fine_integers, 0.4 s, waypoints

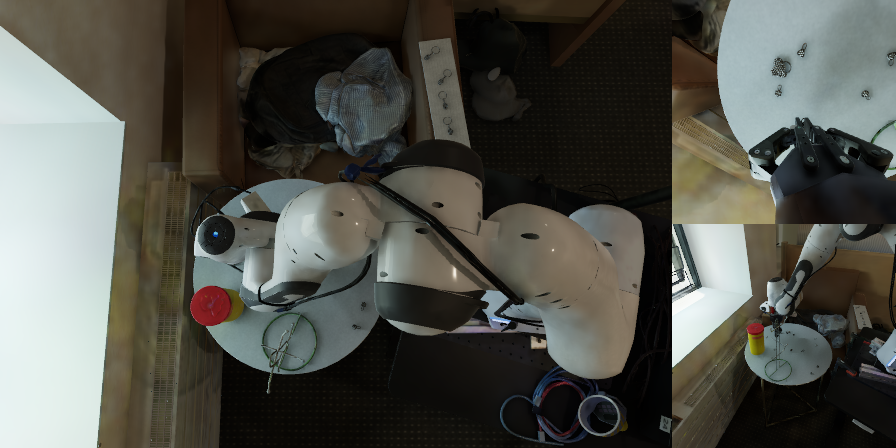R 597 82 -46, 1 0 -100, -82 57 -1, 12. Camera 370 111 1011, 4 -15 -99, -96 -29 0
59707,8248,-4619,-14545,27772,-65,1176

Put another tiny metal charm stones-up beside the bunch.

61086,1052,-4384,-10646,29558,54,28
